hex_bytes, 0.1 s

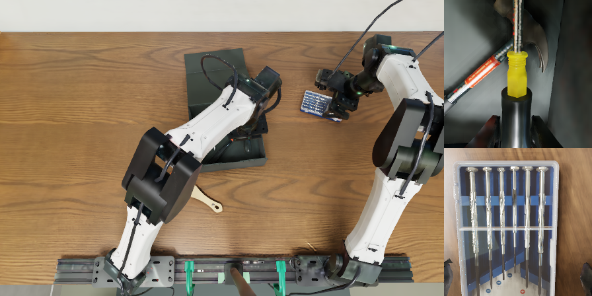R 333 755 412, -28 95 10, 33 -1 95, 90. L 70 724 288, 9 100 4, 99 -10 12, 19. Camera 789, 0 94 33, 100 0 0

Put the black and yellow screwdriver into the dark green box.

7F98038247F87FD7FE00780480082A800800800FFF
